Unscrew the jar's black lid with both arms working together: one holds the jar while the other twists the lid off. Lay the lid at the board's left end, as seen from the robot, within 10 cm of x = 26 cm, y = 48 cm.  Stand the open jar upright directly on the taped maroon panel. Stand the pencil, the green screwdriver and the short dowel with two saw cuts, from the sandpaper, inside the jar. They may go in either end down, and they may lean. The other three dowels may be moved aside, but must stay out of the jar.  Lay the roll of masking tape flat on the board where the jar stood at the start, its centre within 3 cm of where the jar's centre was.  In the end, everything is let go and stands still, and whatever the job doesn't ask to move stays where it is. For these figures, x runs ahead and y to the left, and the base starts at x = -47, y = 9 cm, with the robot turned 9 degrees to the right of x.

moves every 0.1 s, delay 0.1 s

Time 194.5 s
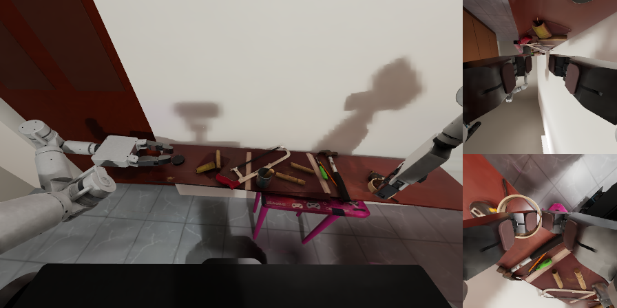C544 R660644332500600500420500440014e661493260 L432626374598520508493496600046e377612304 E500545

hold
L500500500500500500505
hold
hold
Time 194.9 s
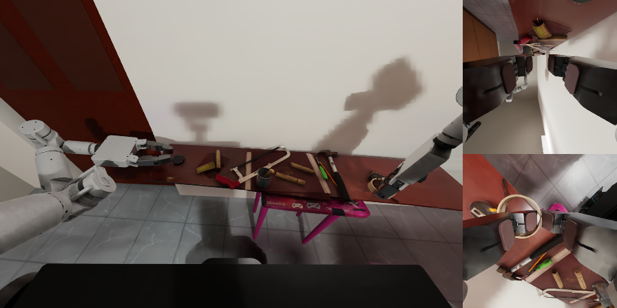C544 R660644332500600500420500440014e661493260 L432626374598520508493496600043e377612304 E500545

L500500500500500500505
R500506500
R499512501
R499514501 L500499500500500500506
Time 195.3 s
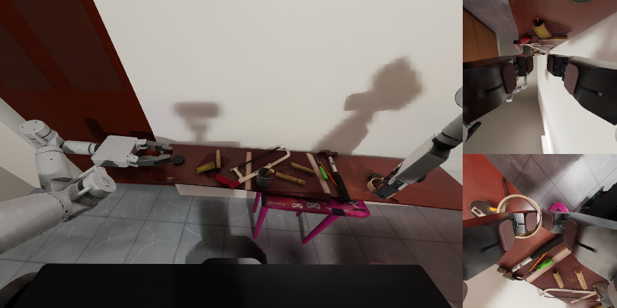C544 R660645332500600500420500440014e661493261 L432626374598520508493496600044e377612304 E500545

R500514501
R500514501
R500513501 L500500500500500500506
R500513500
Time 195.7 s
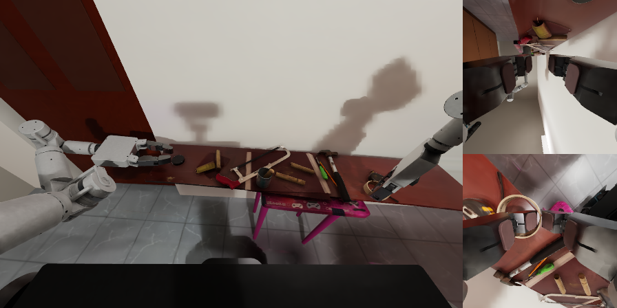C544 R660651333500600500420500440014e661495264 L432626374598520508493496600047e377612304 E500545

R500513500
R500509499 L500500500500500500505
R500505499
R500503499
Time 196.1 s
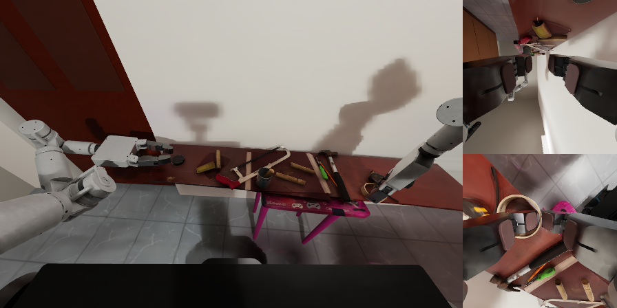C544 R660655333500600500420500440014e662496266 L432626374598520508493496600044e377612304 E500545

R500502499500500500521
R500501500500500500521
R500500500500500500508
hold
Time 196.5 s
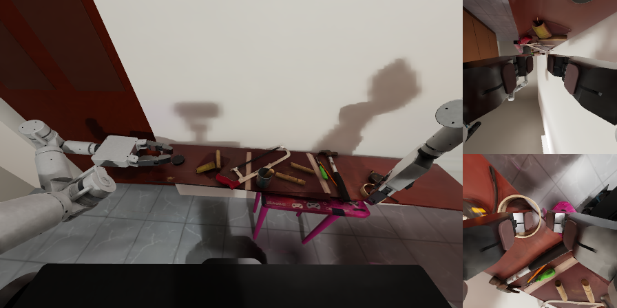C544 R660656333500600500420500440032e662497266 L432626374598520508493496600044e377612304 E500545

hold
hold
hold
hold
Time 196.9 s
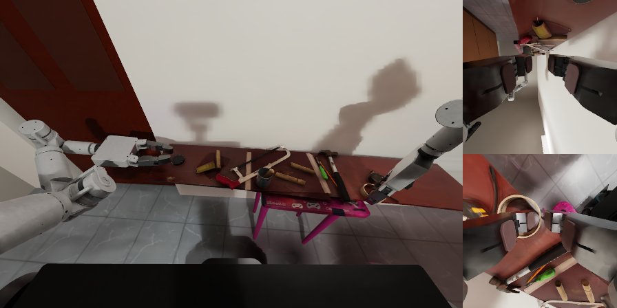C544 R660656333500600500420500440033e662497266 L432626374598520508493496600047e377612304 E500545

hold
hold
hold
hold
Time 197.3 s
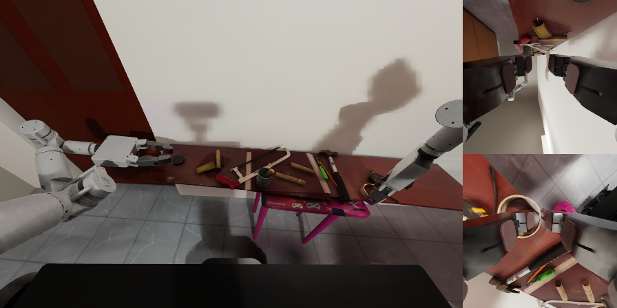C544 R660656333500600500420500440033e662497266 L432626374598520508493496600045e377612304 E500545

hold
hold
hold
hold
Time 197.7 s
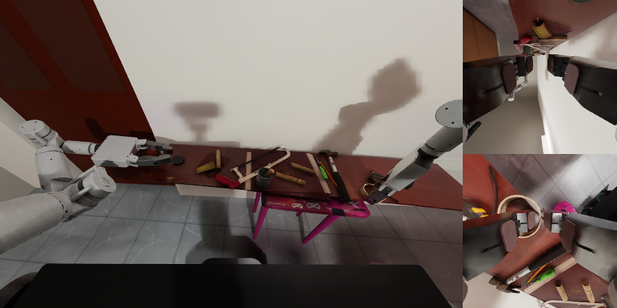C544 R660656333500600500420500440032e662497266 L432626374598520508493496600043e377612304 E500545

hold
hold
hold
L500500500500500500505
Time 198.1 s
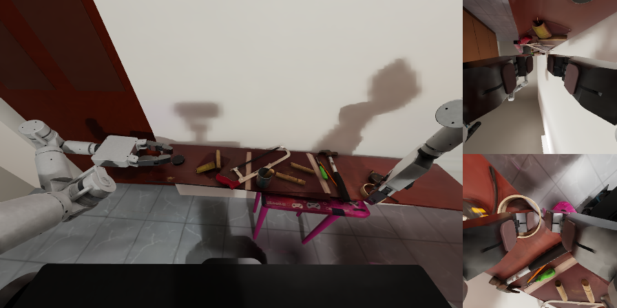C544 R660656333500600500420500440034e662497266 L432626374598520508493496600045e377612304 E500545

hold
hold
L500500500500500500506
hold
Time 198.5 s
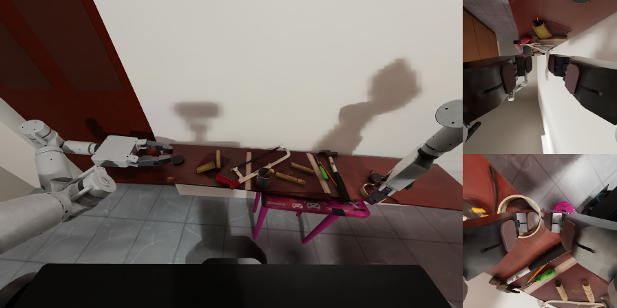C544 R660656333500600500420500440032e662497266 L432626374598520508493496600047e377612304 E500545

hold
L500500500500500500505
hold
hold
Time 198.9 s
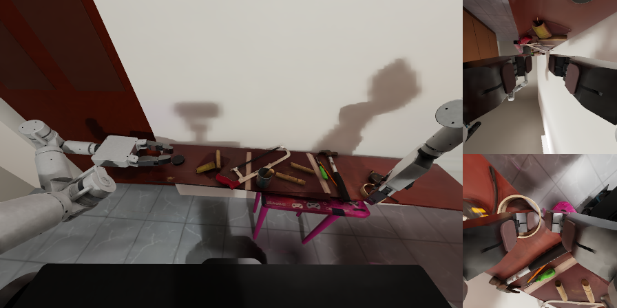C544 R660656333500600500420500440034e662497266 L432626374598520508493496600045e377612304 E500545

hold
hold
hold
hold
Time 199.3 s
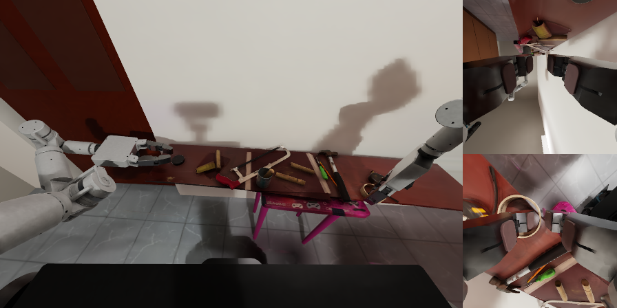C544 R660656333500600500420500440032e662497266 L432626374598520508493496600044e377612304 E500545

hold
hold
hold
hold
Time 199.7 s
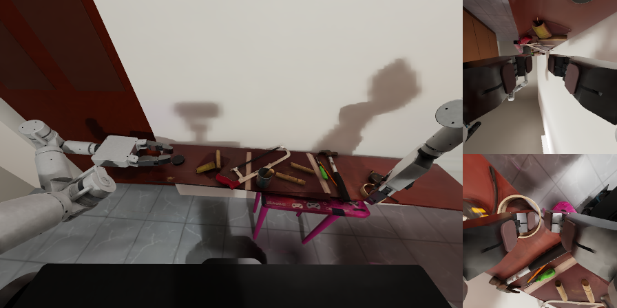C544 R660656333500600500420500440033e662497266 L432626374598520508493496600047e377612304 E500545

hold
hold
hold
hold
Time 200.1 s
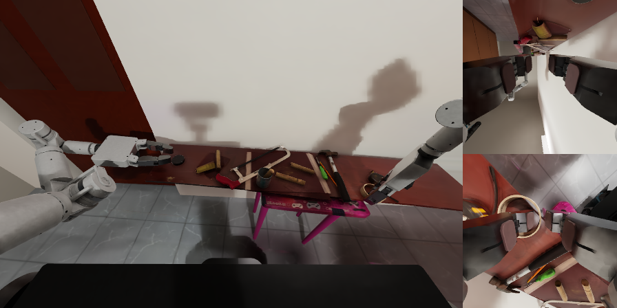C544 R660656333500600500420500440033e662497266 L432626374598520508493496600046e377612304 E500545

hold
hold
R500494500
R500488500
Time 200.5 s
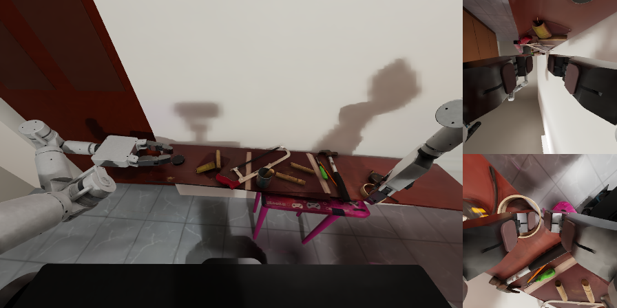C544 R660656333500600500420500440033e662497266 L432626374598520508493496600043e377612304 E500545

R500489501 L500500500500500500505
R500488501
R500486501
R500488501 L500499500500500500505
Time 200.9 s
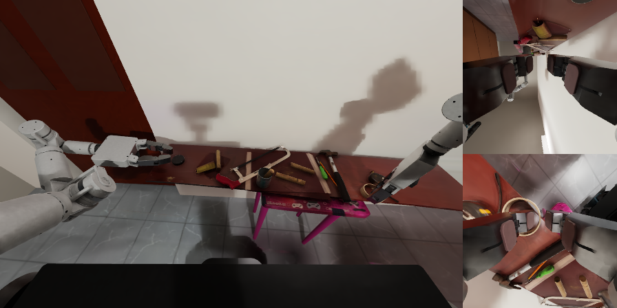C544 R661652332500600500420500441035e662495264 L432626374598520508493496600042e377612304 E500545

R500489501
R500487501500500500505
R500489501 L500500500500500500506
R500495501
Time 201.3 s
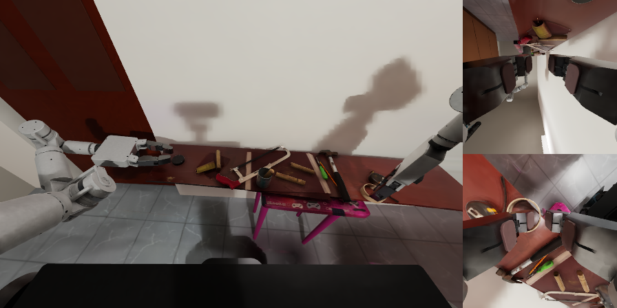C544 R661647332500600500420500441034e661494262 L432626374598520508493496600047e377612304 E500545

hold
L500500500500500500505
hold
hold
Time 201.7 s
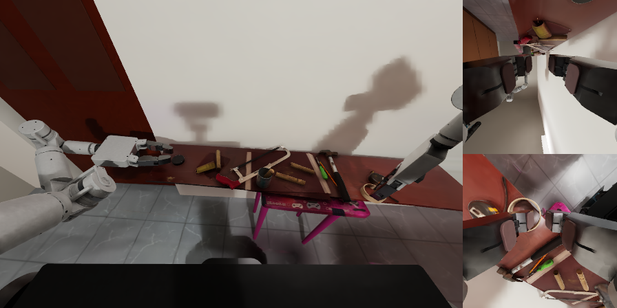C544 R661646333500600500420500441036e661494262 L432626374598520508493496600045e377612304 E500545

hold
hold
hold
hold
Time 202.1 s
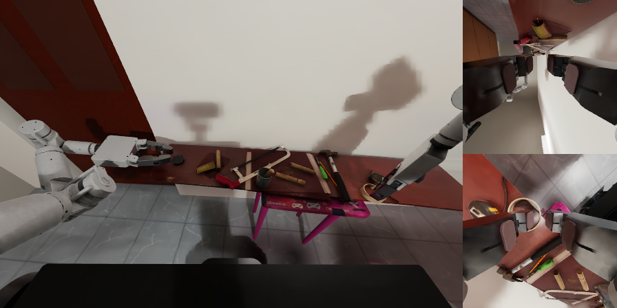C544 R661646333500600500420500441035e661494262 L432626374598520508493496600044e377612304 E500545

hold
hold
hold
hold
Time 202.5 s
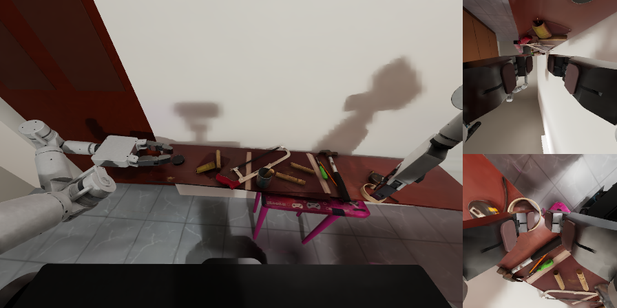C544 R661646333500600500420500441035e661494262 L432626374598520508493496600046e377612304 E500545

hold
hold
hold
hold
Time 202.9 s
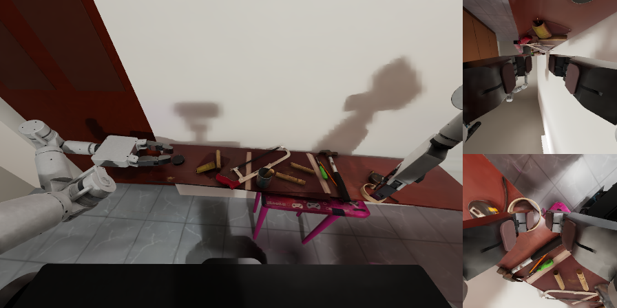C544 R661646333500600500420500441036e661494262 L432626374598520508493496600046e377612304 E500545

hold
L500500500500500500505
hold
hold
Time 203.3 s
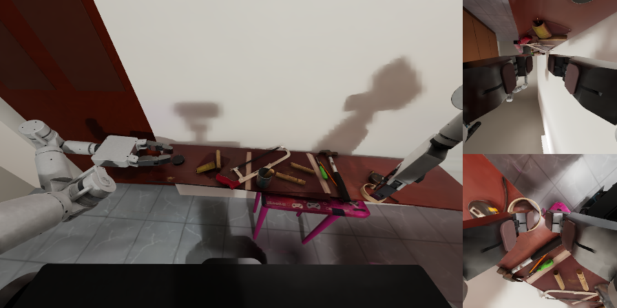C544 R661646333500600500420500441035e661494262 L432626374598520508493496600044e377612304 E500545

L500500500500500500505
hold
hold
L500500500500500500505
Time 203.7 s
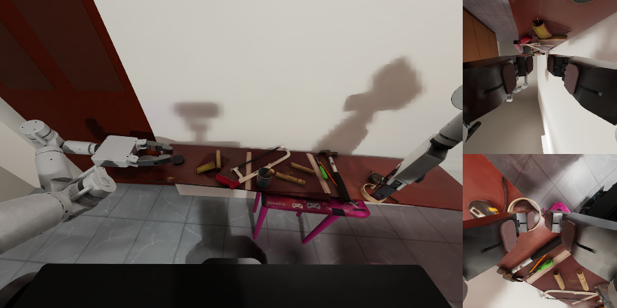C544 R661646333500600500420500441035e661494262 L432626374598520508493496600045e377612304 E500545

hold
hold
L500499500500500500506
hold
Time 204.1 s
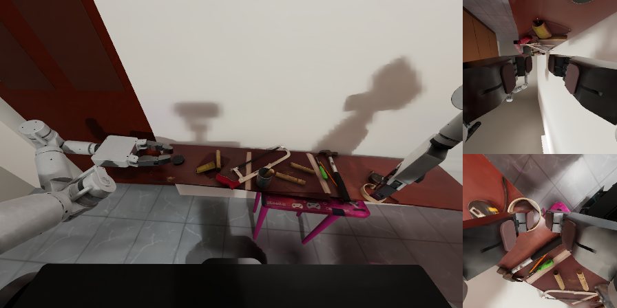C544 R661646333500600500420500441036e661494262 L432626374598520508493496600047e377612304 E500545

hold
L500500500500500500505
hold
hold
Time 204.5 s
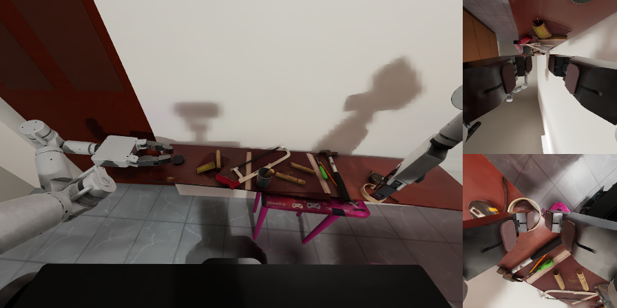C544 R661646333500600500420500441035e661494262 L432626374598520508493496600045e377612304 E500545

hold
hold
hold
hold
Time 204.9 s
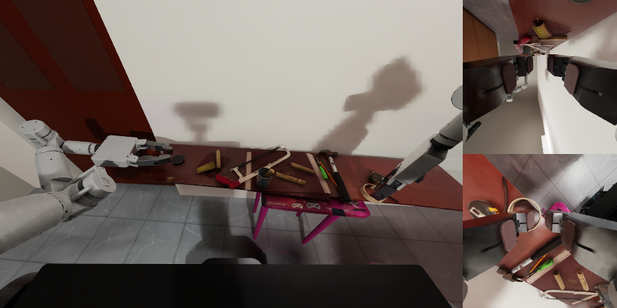C544 R661646333500600500420500441036e661494262 L432626374598520508493496600044e377612304 E500545

hold
hold
hold
hold
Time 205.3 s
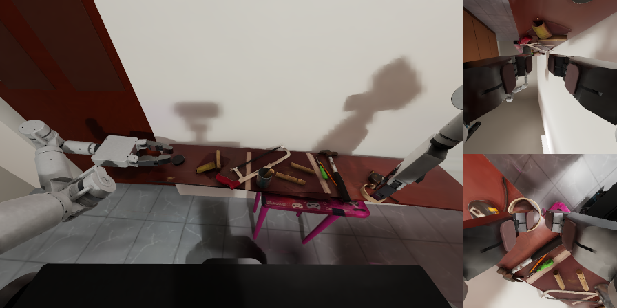C544 R661646333500600500420500441035e661494262 L432626374598520508493496600047e377612304 E500545

hold
hold
hold
hold
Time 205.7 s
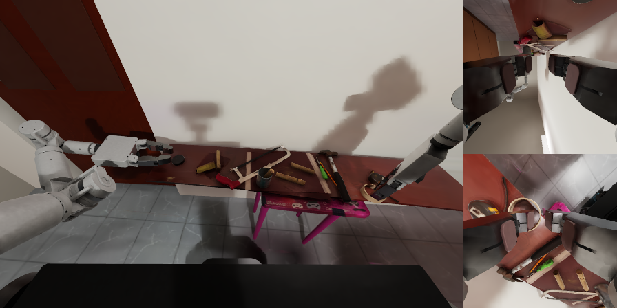C544 R661646333500600500420500441035e661494262 L432626374598520508493496600045e377612304 E500545

hold
hold
hold
hold
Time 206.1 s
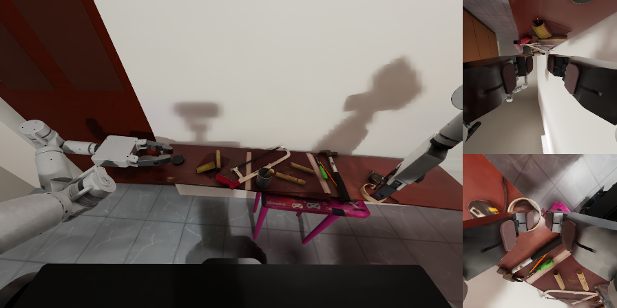C544 R661646333500600500420500441036e661494262 L432626374598520508493496600043e377612304 E500545

hold
hold
hold
L500500500500500500505
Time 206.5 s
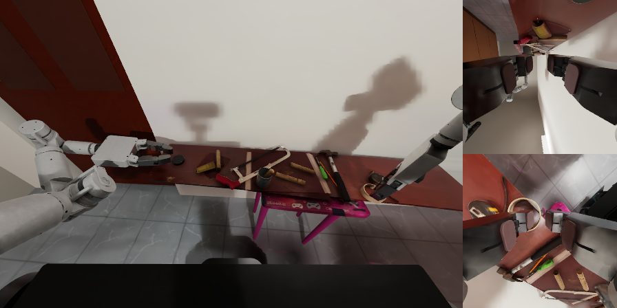C544 R661646333500600500420500441035e661494262 L432626374598520508493496600045e377612304 E500545

hold
hold
L500500500500500500505
hold
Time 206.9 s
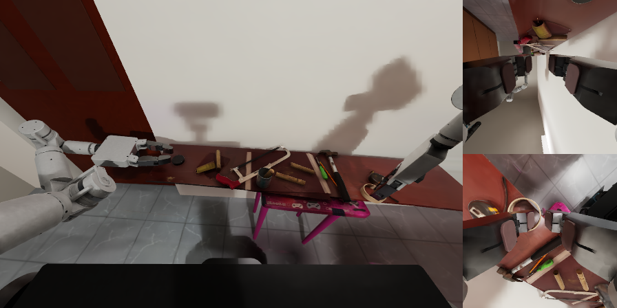C544 R661646333500600500420500441035e661494262 L432626374598520508493496600046e377612304 E500545

hold
L500500500500500500506
hold
hold
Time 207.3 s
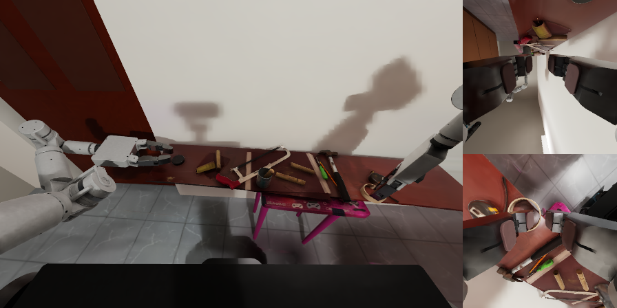C544 R661646333500600500420500441036e661494262 L432626374598520508493496600044e377612304 E500545

L500500500500500500505
hold
hold
L500500500500500500505
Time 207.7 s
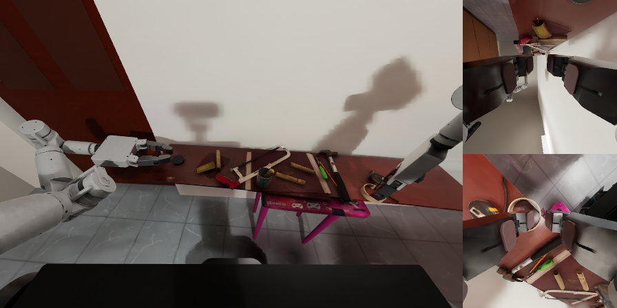C544 R661646333500600500420500441035e661494262 L432626374598520508493496600044e377612304 E500545

hold
hold
L500500500500500500505
hold
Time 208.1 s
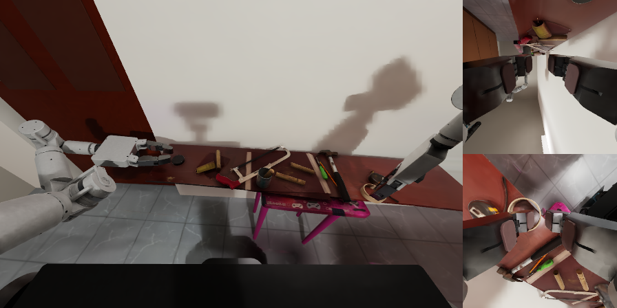C544 R661646333500600500420500441036e661494262 L432626374598520508493496600047e377612304 E500545

hold
hold
hold
hold
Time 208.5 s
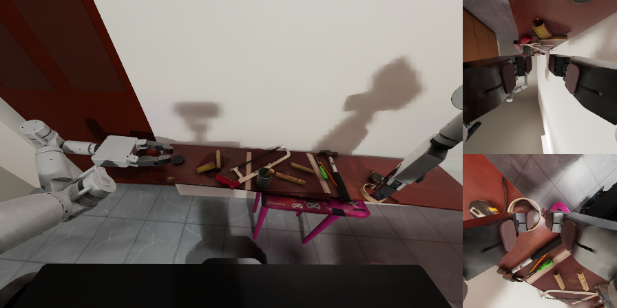C544 R661646333500600500420500441035e661494262 L432626374598520508493496600045e377612304 E500545

hold
hold
hold
hold
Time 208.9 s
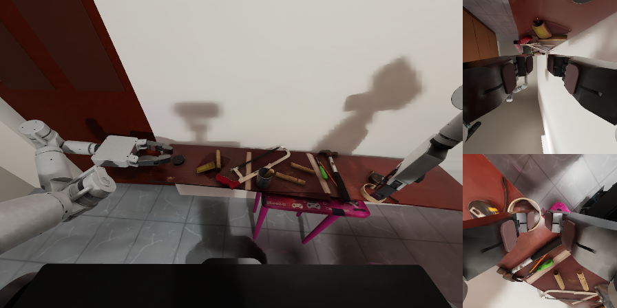C544 R661646333500600500420500441035e661494262 L432626374598520508493496600044e377612304 E500545

hold
hold
hold
hold
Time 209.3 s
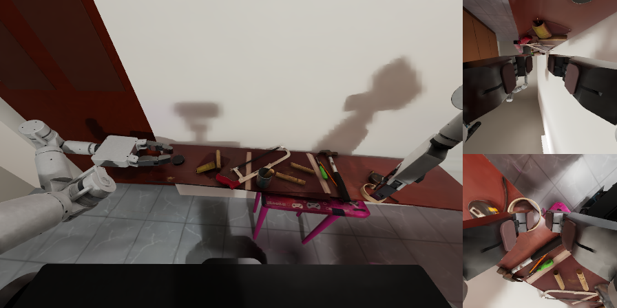C544 R661646333500600500420500441036e661494262 L432626374598520508493496600046e377612304 E500545

hold
hold
hold
hold
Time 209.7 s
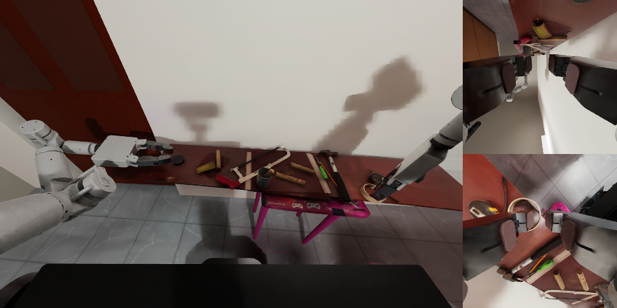C544 R661646333500600500420500441035e661494262 L432626374598520508493496600046e377612304 E500545

R505500501500501500500
R511500503500502500500 L500499500500500500505
R514500504500503500500
R514500503500503500500
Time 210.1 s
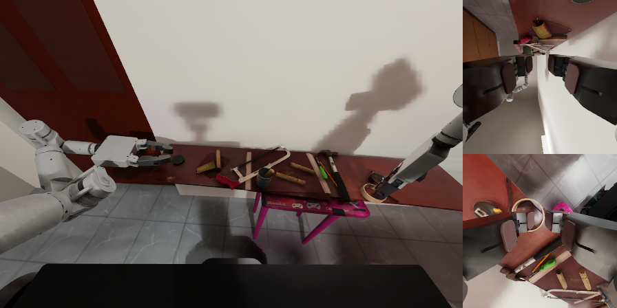C544 R663645334500600500419500441034e661494262 L432626374598520508493496600045e377612304 E500545

R512500503500502500500 L500500500500500500506
R513501503500502500500
R514501503500503500500
R514500503500503500500 L500500500500500500506
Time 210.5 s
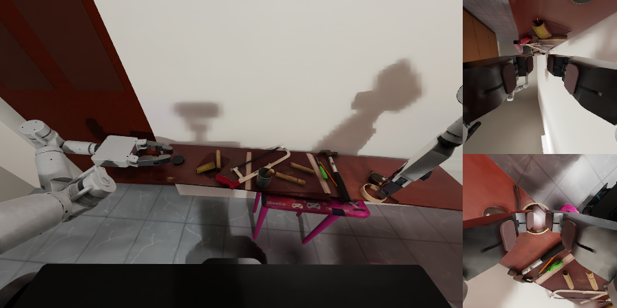C544 R669645335500600500417500445036e663496262 L432626374598520508493496600044e377612304 E500545

R514500504500503500500
R512500503
R512501503500502500500
R513501503500503500500
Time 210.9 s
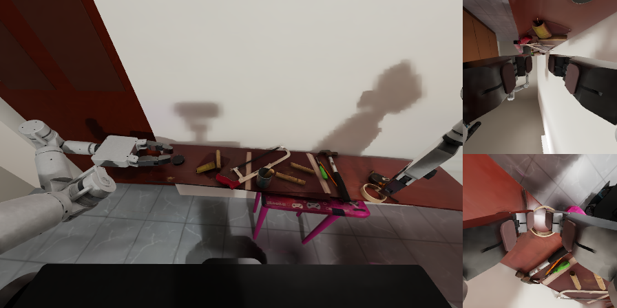C544 R674645337500600500415500448035e665498263 L432626374598520508493496600047e377612304 E500545

R514501503499503500500
R514500503500503500500
R513501503
R513500503500502500500
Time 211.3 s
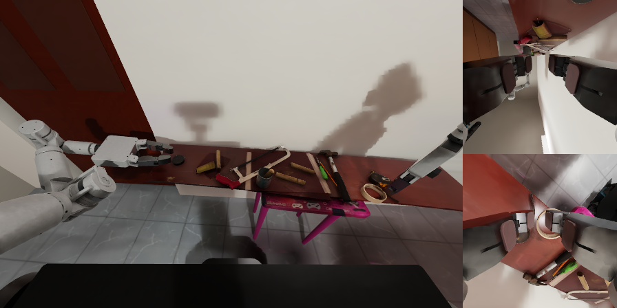C544 R680645338500600500413500451036e666500265 L432626374598520508493496600045e377612304 E500545

R513500503500503500500
R514501504500503500500
R514501503
R512501503500502500500
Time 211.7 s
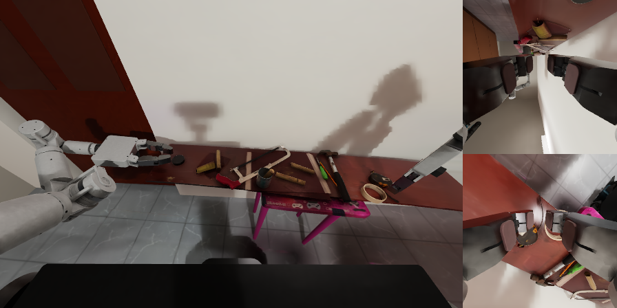C544 R686646339500600500411500454036e667502266 L432626374598520508493496600044e377612304 E500545

R512500503500503500500
R514500503500503500500
R514501503500503500500
R514501503
